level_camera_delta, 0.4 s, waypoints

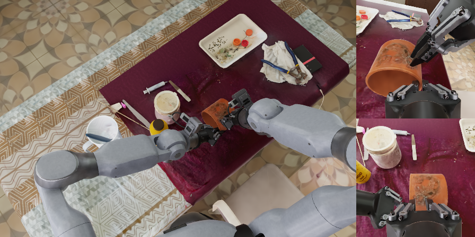R 171 1036 404, -26 91 33, 79 0 61, 23. L 179 1098 379, 69 62 37, 61 -23 -76, 8. Camera 1158, 0 93 37, 100 0 0

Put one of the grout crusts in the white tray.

R505474495500500500494 L500500500500500500492
